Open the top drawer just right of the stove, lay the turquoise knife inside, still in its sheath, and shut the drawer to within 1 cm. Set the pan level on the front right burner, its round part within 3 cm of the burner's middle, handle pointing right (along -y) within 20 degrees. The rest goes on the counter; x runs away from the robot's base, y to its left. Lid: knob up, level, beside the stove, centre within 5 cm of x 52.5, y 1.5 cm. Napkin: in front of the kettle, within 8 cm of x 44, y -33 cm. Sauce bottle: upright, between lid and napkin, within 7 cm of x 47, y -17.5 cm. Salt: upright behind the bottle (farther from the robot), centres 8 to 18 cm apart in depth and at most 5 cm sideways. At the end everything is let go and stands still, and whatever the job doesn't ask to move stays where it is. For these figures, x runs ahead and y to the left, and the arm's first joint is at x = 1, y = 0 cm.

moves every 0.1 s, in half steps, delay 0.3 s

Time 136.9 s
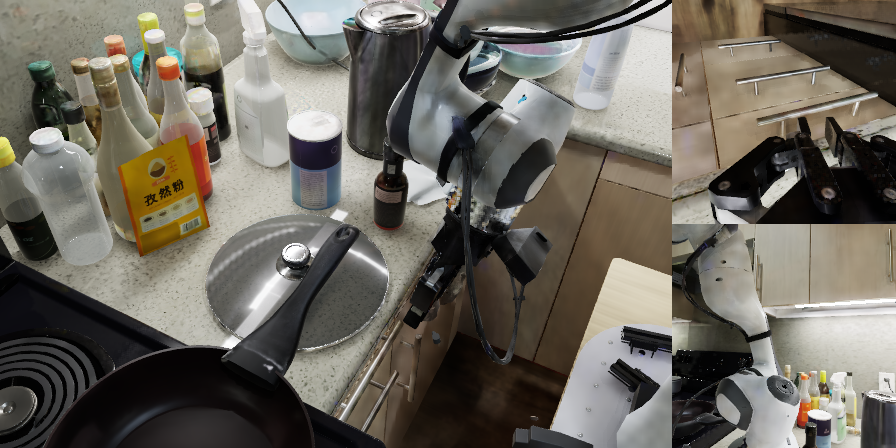C543 R527671387461589478457461419022e569511356

R532498486501502490500
R525496487501502492500
R513494490
R505492493
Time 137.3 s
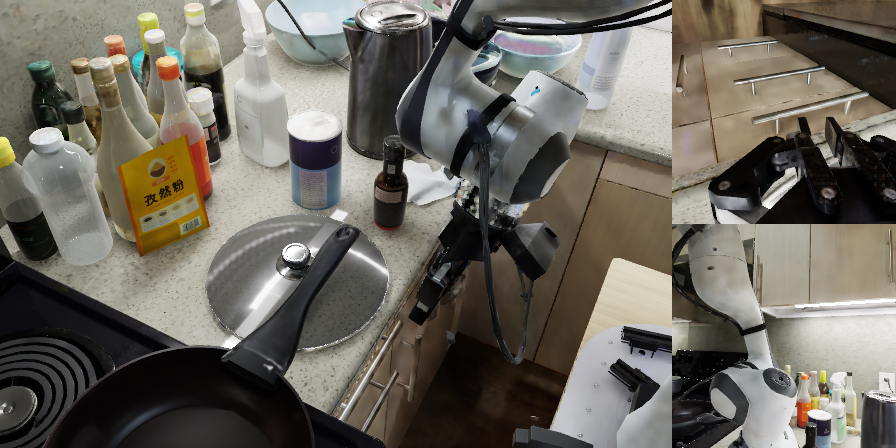C543 R529670385463590478455462419022e573508353

R502494500
hold
hold
R498504502
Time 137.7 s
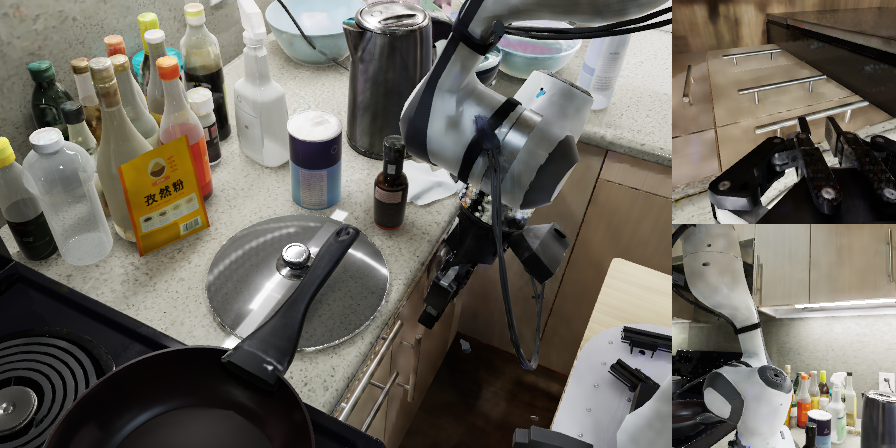C543 R531669384465591479454463419022e574508351

R498504502
R498504502
R498504502
R498504502
R498504502
R498504502
R498504502
R498504502
R498504502
R498504500
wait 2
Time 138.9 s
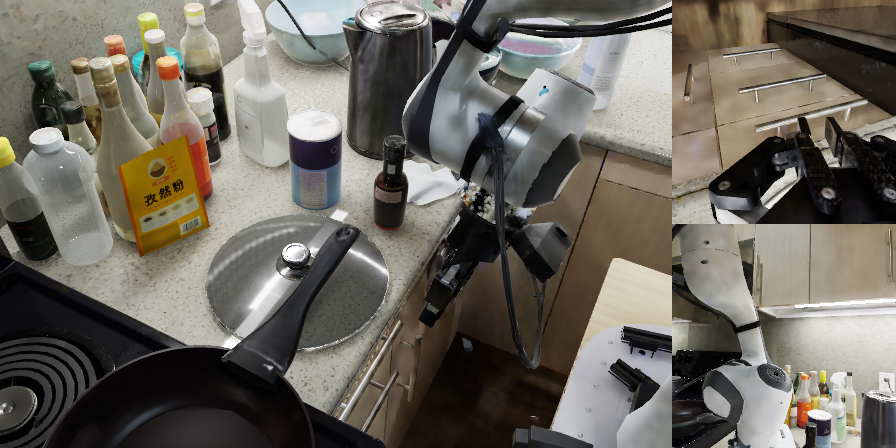C543 R531668384464591479454463419022e575507351

hold
hold
hold
hold
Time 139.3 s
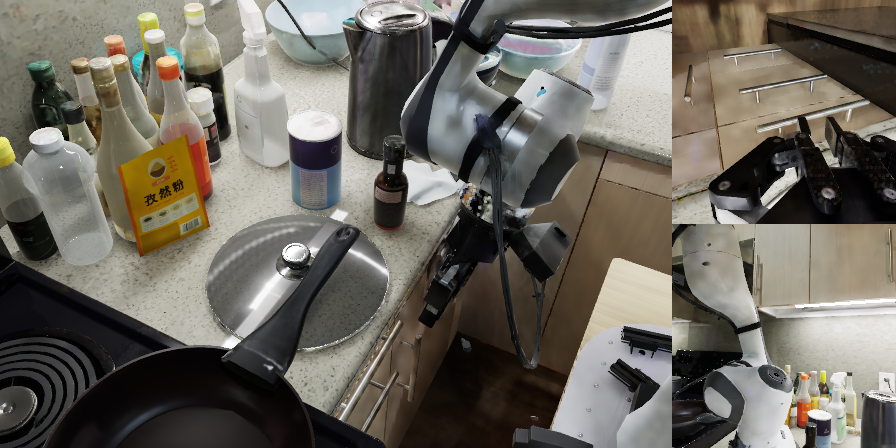C543 R531669384465591479454463419022e574508351

R500498500500500502540
R500498500500500502540
R500498500500500502540
R500498500500500502540
R500498500500500502538
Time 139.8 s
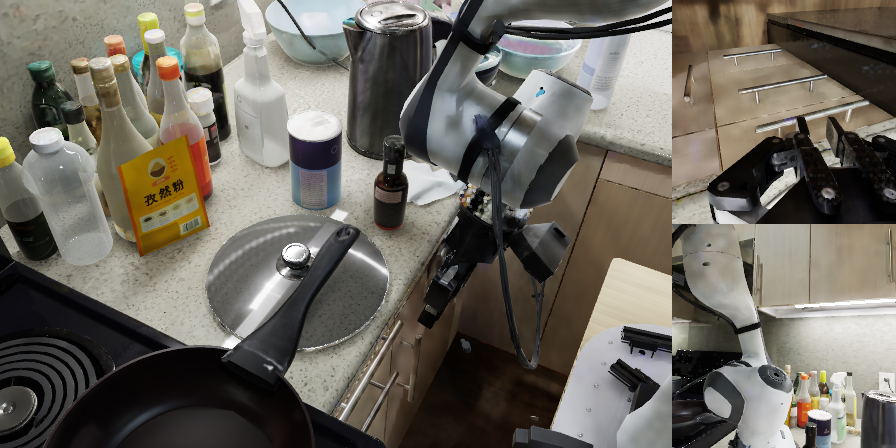C543 R531669384465591479454463419033e574508351

R500498500498500502529
R500498498498500502520
R500498498500500500512
hold
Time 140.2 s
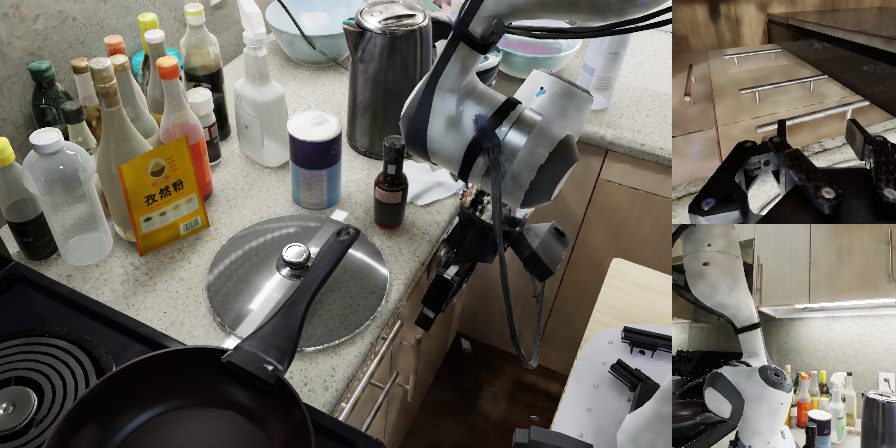C543 R531669384465591479454463419068e574508351

hold
hold
hold
hold
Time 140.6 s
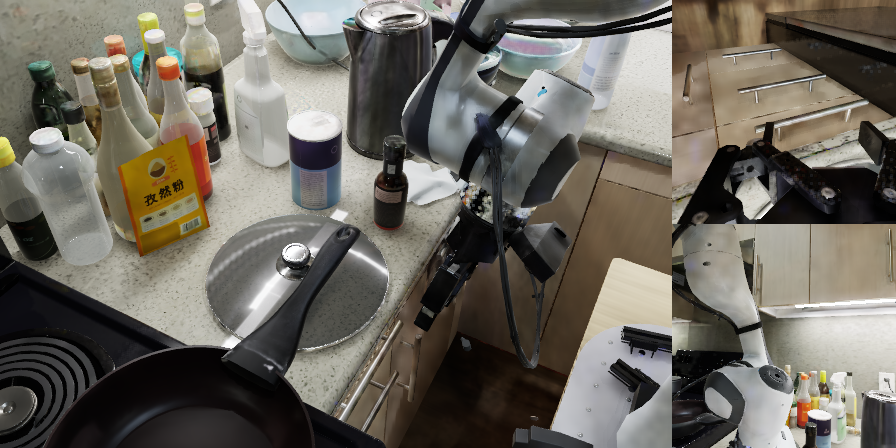C543 R531669384464591479454463419080e574508351

hold
hold
hold
hold
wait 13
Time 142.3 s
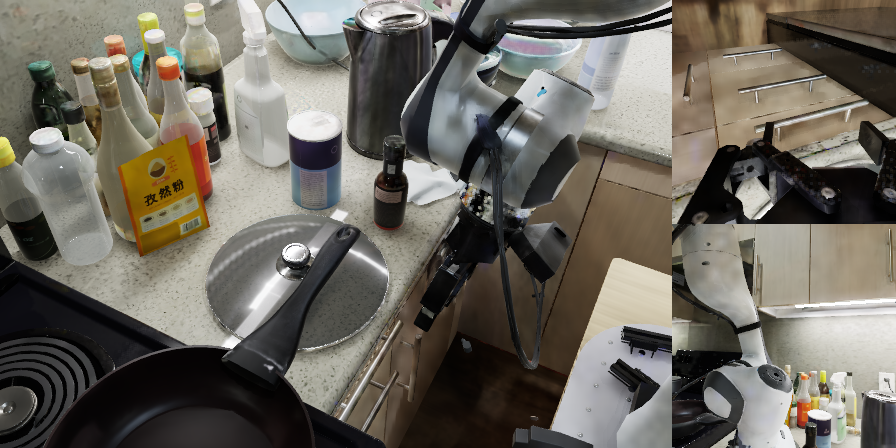C543 R531669384465591479454463419080e574508351

hold
hold
hold
hold
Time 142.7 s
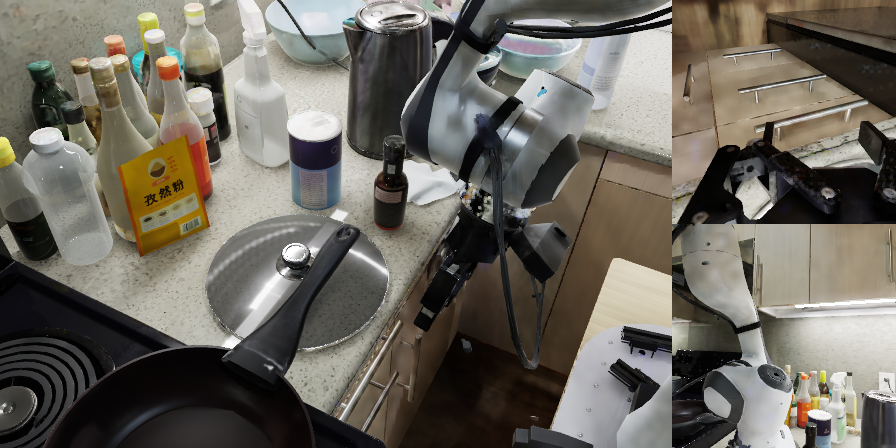C543 R531669384464591479454463419080e574508351

done
